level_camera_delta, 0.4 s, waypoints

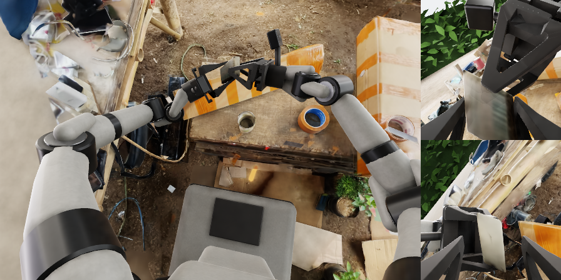R 17 571 347, -92 19 35, 38 70 61, 57. L -5 576 344, 90 -9 42, 41 46 -79, 46. Camera 919, -9 96 25, 100 10 0

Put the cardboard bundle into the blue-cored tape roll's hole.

R492503502500500498501 L499502499500501501457
